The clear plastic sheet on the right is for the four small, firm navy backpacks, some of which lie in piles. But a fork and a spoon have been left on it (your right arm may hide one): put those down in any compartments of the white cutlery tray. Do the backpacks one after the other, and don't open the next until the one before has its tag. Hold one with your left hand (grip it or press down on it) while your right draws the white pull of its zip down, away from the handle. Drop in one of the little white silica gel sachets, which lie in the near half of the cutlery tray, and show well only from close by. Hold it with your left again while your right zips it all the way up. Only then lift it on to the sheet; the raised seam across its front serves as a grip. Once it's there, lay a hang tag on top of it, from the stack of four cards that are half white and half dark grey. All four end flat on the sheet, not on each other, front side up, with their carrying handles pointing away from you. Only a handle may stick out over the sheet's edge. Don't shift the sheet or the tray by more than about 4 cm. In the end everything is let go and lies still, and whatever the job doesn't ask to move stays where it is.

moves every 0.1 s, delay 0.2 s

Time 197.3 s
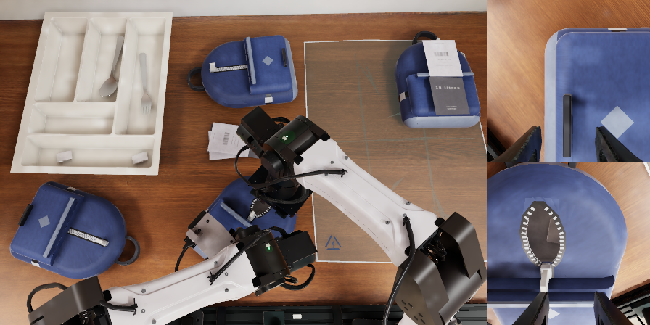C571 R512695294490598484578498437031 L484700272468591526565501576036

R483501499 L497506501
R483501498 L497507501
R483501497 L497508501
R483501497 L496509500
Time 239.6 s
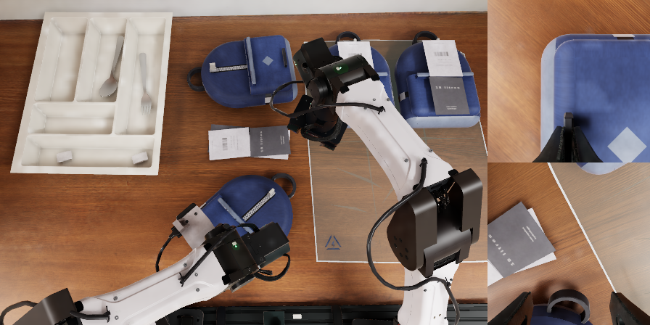C571 R532697331494600503588507453053 L477704277472590533574498567006

R469490460492514505500
R474489469494510505500
R477489470494511505491
R480489472494511504491
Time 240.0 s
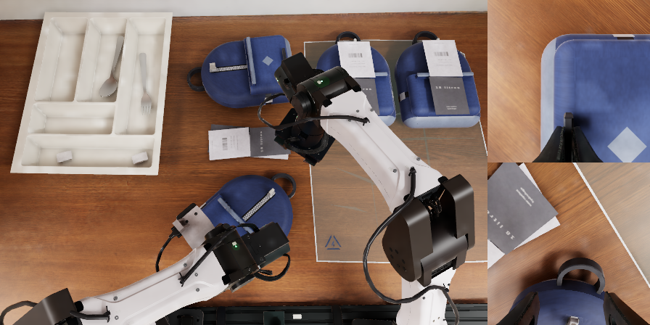C571 R525697322492600497582505443044 L477704277472590533574498567006

R479489470494510503500
R479489472495509504500
R483489475496508504500
R488489481497506503500
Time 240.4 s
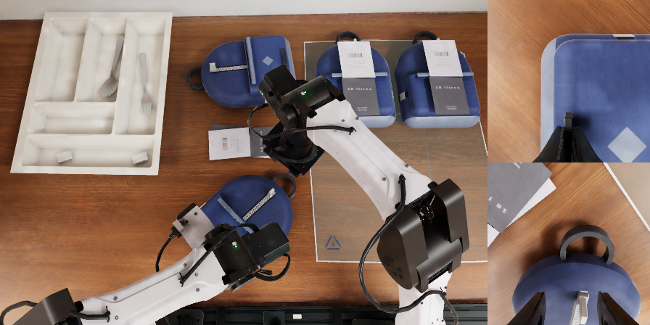C571 R519698315490599491576502435036 L477704277472590533574498567006

R490488483497504503500
R490489485498503503500
R491489484498503503500
R491489484498503503500
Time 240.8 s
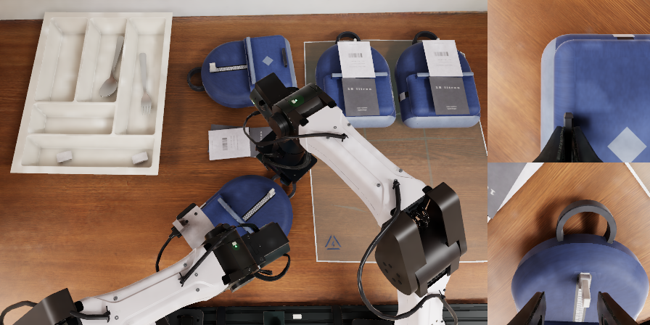C571 R516698311489599488571500430036 L477704277472590533574498567006

R491489484498502503500
R491489484498502503500
R493488486499501503500
R495488489
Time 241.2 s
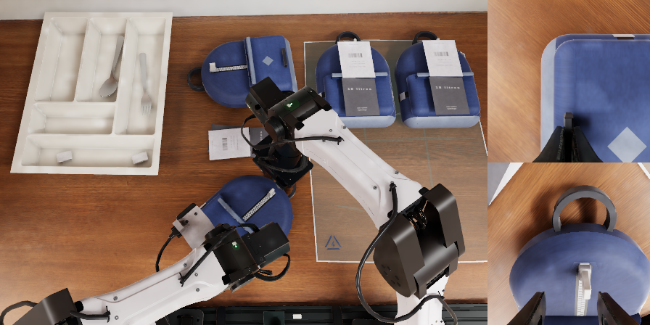C571 R514698309488598486568498427036 L477704277472590533574498567006

R496488491
R496488491
R497488491
R497488491
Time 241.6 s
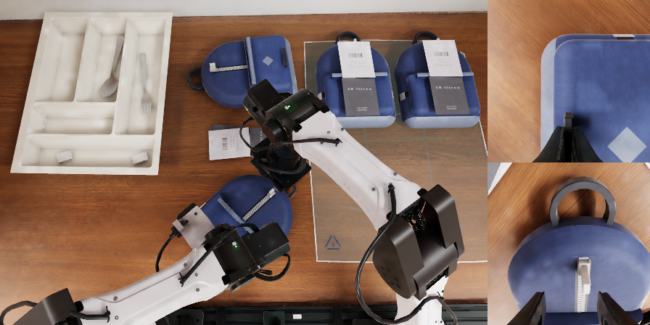C571 R513698308488598486567498426036 L477704277472590533574498567006

R497490493
R498495496
R500500497
R501501498
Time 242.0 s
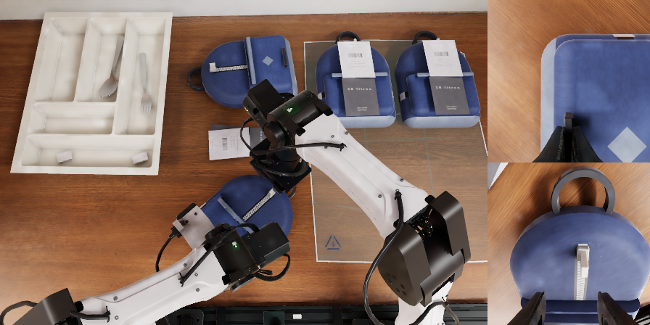C571 R512695306485598487568500427036 L477704277472590533574498567006

hold
hold
hold
R502506499
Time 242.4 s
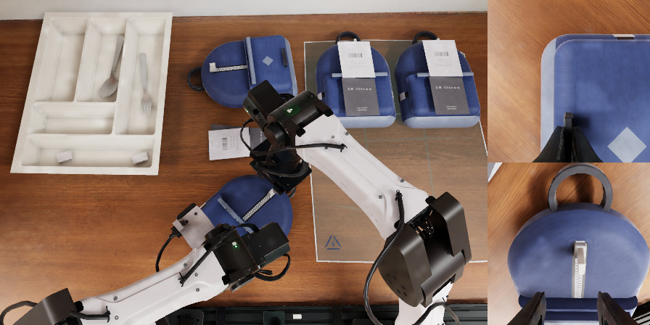C571 R512695306485598486568500427036 L477704277472590533574498567006

R503510498
R504515497
R502513501
R502511502
R501509503
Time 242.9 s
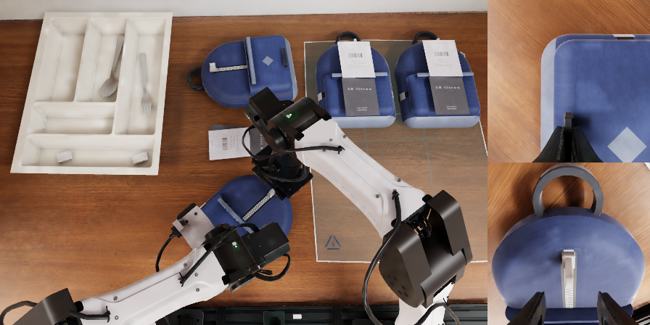C571 R513700303487598484568497427036 L477704277472590533574498567006

R501507503
R501504504
R500504505
R499504506
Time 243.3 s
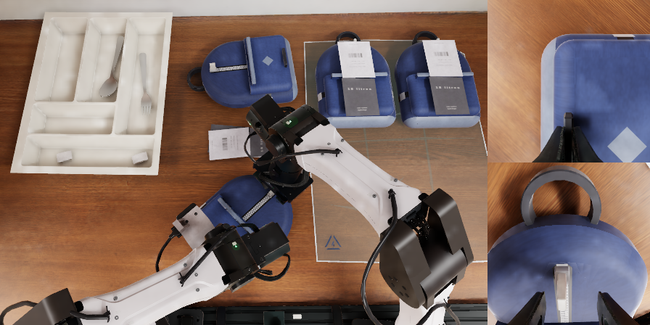C571 R514704302487598483568496427036 L477704277472590533574498567006

R500506506
R500505505
R500503505
R500502505
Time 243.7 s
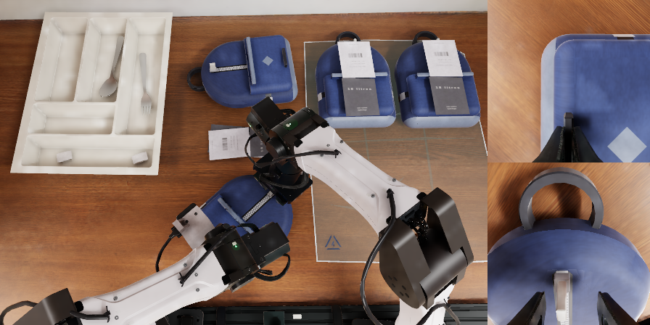C571 R514705302487598484568497427036 L477704277472590533574498567006

R500501505
R500501505
R500500506
R500500505
R500500504
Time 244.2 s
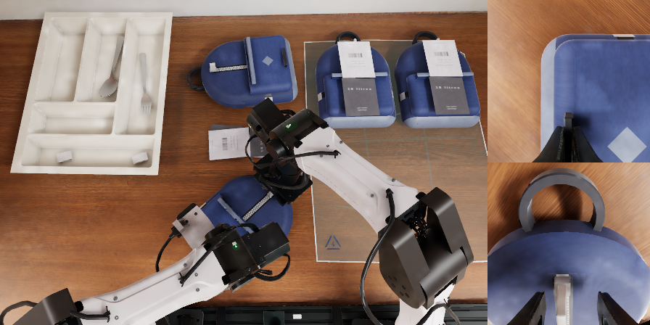C571 R514706303486598484568498427036 L477704277472590533574498567006

R500500503
hold
hold
R500500501500500500464
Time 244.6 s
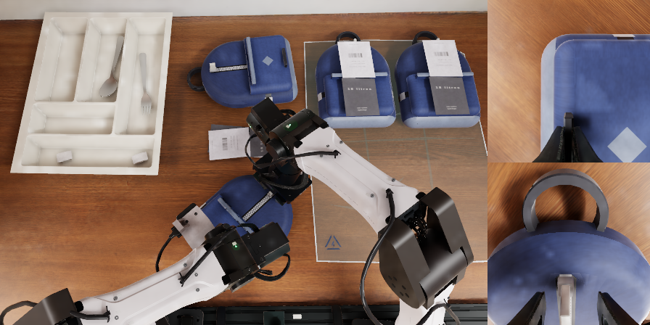C571 R514706303486598485568498427036 L477704277472590533574498567006

R500500501500500500464
R500500501500500500488
R502500500499500499495
R501500500500500499495
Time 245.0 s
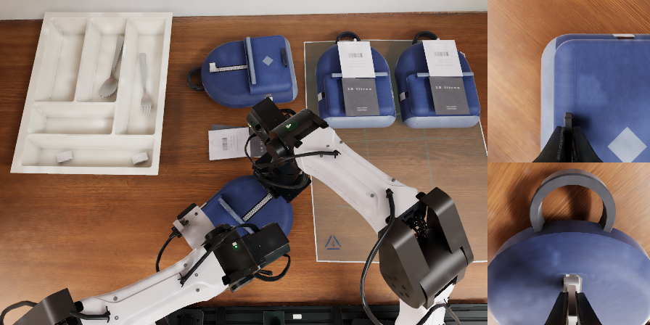C571 R513706303485598486568500427006 L478704277473590533575499567006

R501500501500500499495
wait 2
R494500495498500501495
R489500491497500503495
R482501484495500505495
R476501478493501507495
R468501470490500510495
R462502462488500512495
R456502456486500514495
R452502452484500516495 L502501501
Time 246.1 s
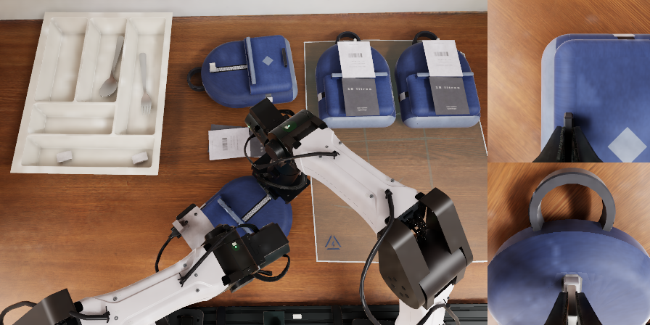C571 R512706303485598486568499427006 L477704276472590532574499567006

R456502456484500515495 L501501501
R457502457483500516495
R458502458483500516495
R459503458483500516495
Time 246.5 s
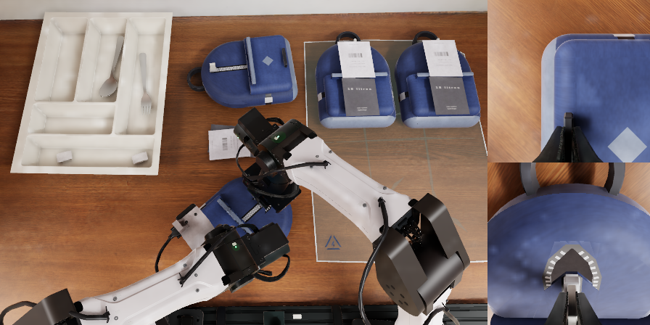C571 R507706298483597484568500427006 L477704276472590532574499567006

R460503459483499516495
R464503463484499515495
R466503465485499514495
R467503465485499513495
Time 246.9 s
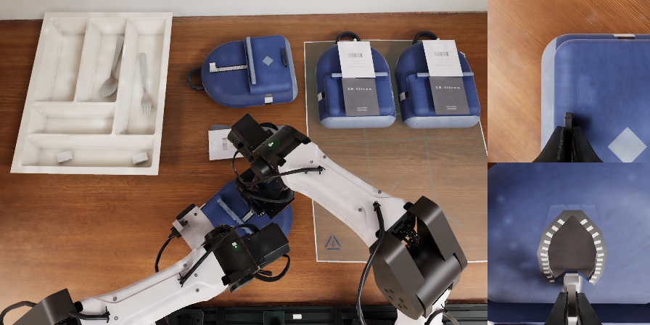C571 R503706294479596480568500427006 L477704276472590532574499567006

R467503465485499513495
R467503465486499513495
R467503466486499513495
R470503468487499512495
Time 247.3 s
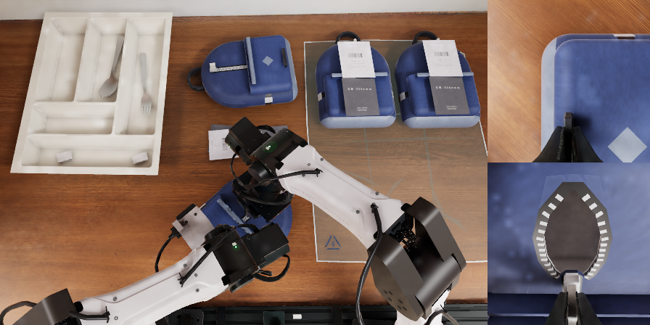C571 R501706292475594477568500426006 L477704276472590532574499567006

R473503470487499511495
R473503470487499511495
R473503470487499511495
R473503470487499511495
R473503470487499511495
R473503470487499511495
R473503470487499511495
R473503470487499511495 L501499500
R473503470487499511495 L501499499
R480503478490499508495 L501499500500500500528
R487502485494500505495 L500499500500499500528
R495502493497500502495 L500489501500499500518
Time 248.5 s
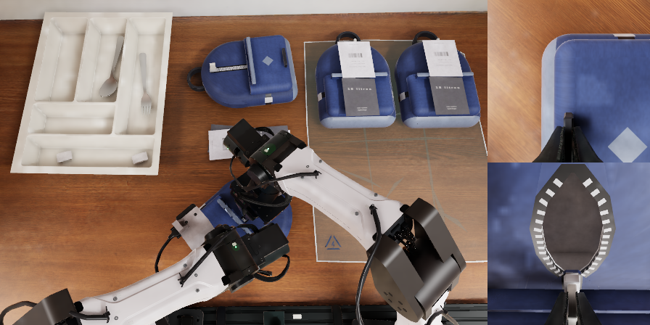C571 R499706291474594477568501426006 L477704276472591532574499567010

R504502503501500498495 L500479502
R503502502501500498527 L497467506500503500500
R502502502501500499527 L496457513501507498500
R500502501501500499517 L495461515502508498500
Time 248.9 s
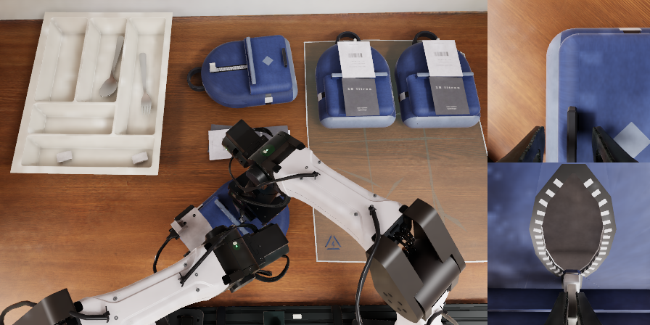C571 R498706291472593476568501426010 L476702275470591529574504567032

R501495501502500497500 L487472520500514499500
R502489502504500495500 L478483523497520502500
R507476506508500491500 L472487525495524504500
R513467508511500488500 L470491523493528506500
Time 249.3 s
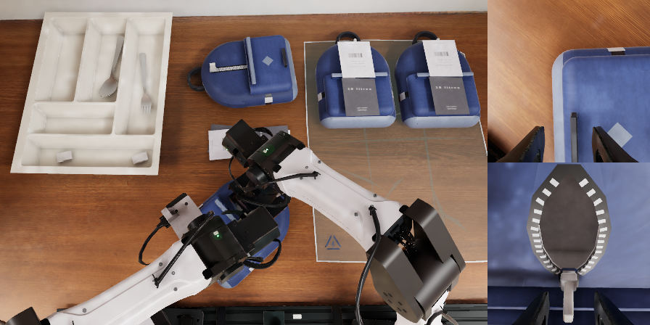C571 R499705291474594476568500426031 L472694278473592528578504562032

R509471508511500491500 L477494515494525506500
R518480507510500496500 L478496512494525506500
R530489505506500498500 L478497512494523506500
R540494500503500498500 L476496513494522506500
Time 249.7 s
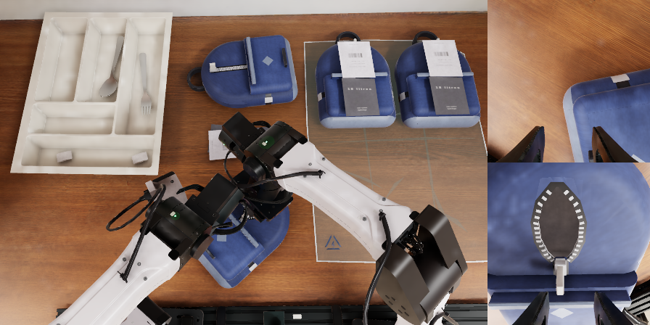C571 R503698292484597481568497427031 L464692285476593527588509547032

R546499501 L475496513494523506500
R547501499 L475496514495523505500
R545501499 L476496513495523505500
R545500499502498499500 L477495513495524505500
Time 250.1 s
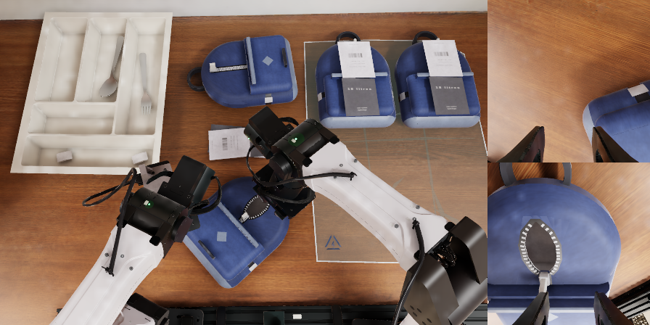C571 R515695294484597484567499426031 L457693290477594525594515530032

R545501498502497499500 L477495514495524505500
R544501497501497499500 L477495515495523505500
R545501497501497498500 L477494516495523504500
R546502496500497498500 L477492519495524504500
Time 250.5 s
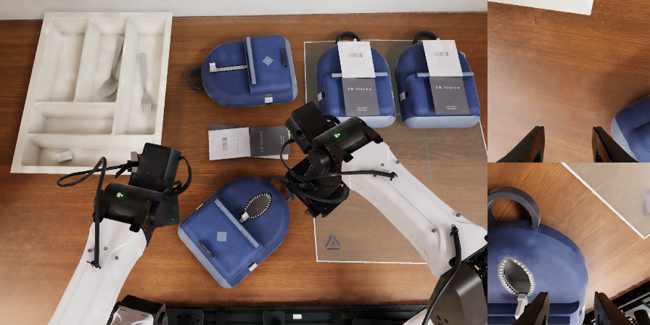C571 R529694294484598485566500425031 L449693294479595523598518512032

R542502496500497498500 L479489521497523504500
R535502496500496498500 L475488524497525504500
R529503495500496499500 L471488526497527504500
R519503494500496499500 L467488528496529504500
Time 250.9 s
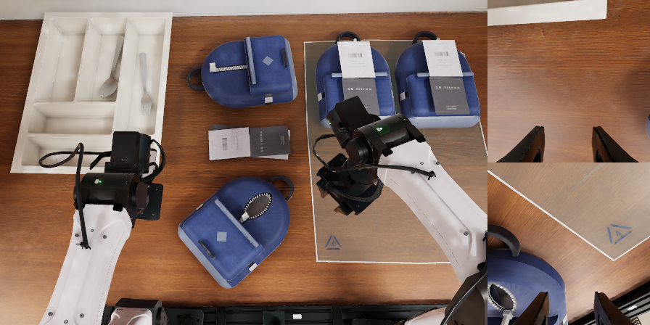C571 R543694295484598486566500425031 L442695298481597518598520491032

R511503493500497498500 L466488528496531504500
R505503493 L467489529496532504500
R504503493 L467489529496532504500
R504503493 L466491529497532504500
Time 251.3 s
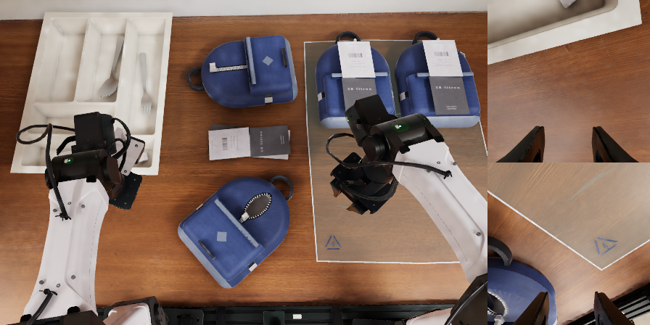C571 R548694296484598486568501426031 L431695305484597515592521468032

R504503493 L465492528497532504500
R503502496 L465493527497532504500
R501501498 L466493527497532504500
L466495527497531503500
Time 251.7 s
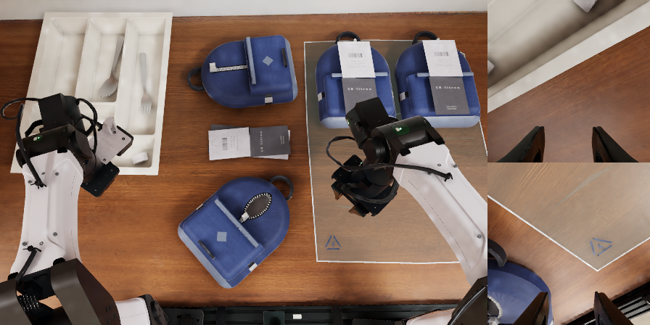C571 R548694294485598485568499427031 L421696312486598512579518442032

L465496526497531503500
L465498524496531503500
L466499523496531503500
L467500523497530502500
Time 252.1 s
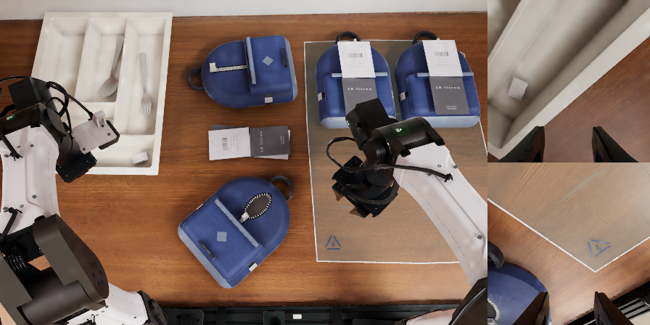C571 R549694294486598485568499427031 L410697320489599511560515421032

L469500521497528502500
L476498517498522502500
L479497514499519502500
L481496513499517501500
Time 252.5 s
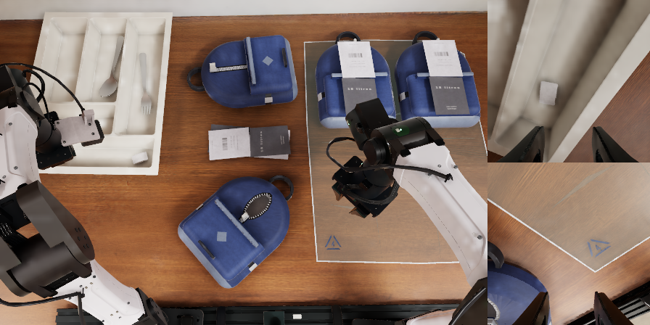C571 R549694294486598485568499427031 L401700326490599508537511408032

L482497512500514501500
L484497510500512501500
L486496508500510501500
L488495507500508501500
